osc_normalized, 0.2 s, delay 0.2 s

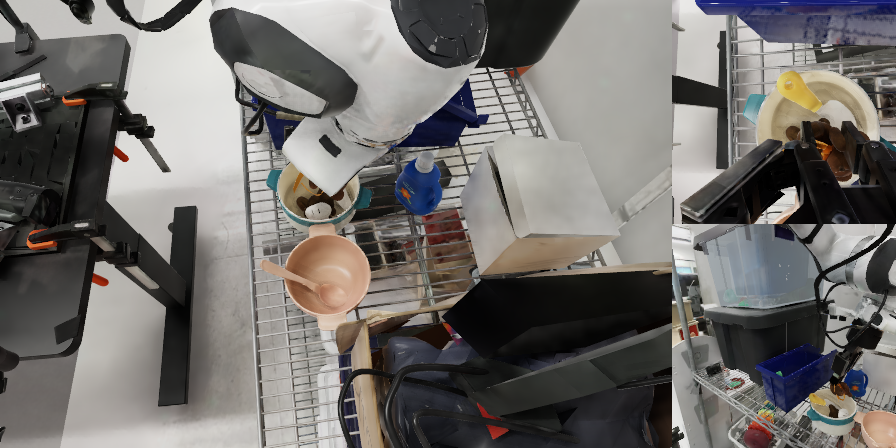R 696 -60 127, -20 35 -91, 98 6 -19, 26. Camera 689 -403 611, 2 45 -89, 100 -6 0

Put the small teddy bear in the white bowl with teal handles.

[0.000, 0.005, 0.003, 0.005, 0.003, -0.002, 1.00]
